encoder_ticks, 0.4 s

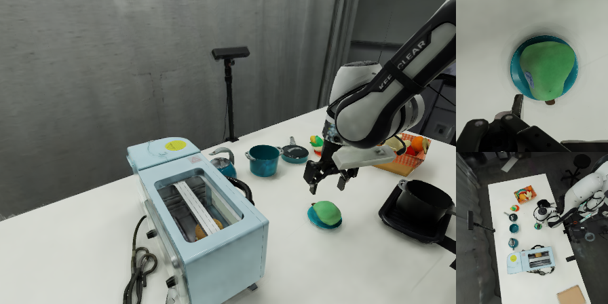R joints 8 31 -6 -122 8 155 21, 573 16 110, 2 1 -100, 41 91 2, 82. Camera 287 555 571, 70 -50 -51, -59 -81 -2
2134,2400,1985,656,2138,3811,2281,82

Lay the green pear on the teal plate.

2154,2298,1959,612,2106,3736,2306,82
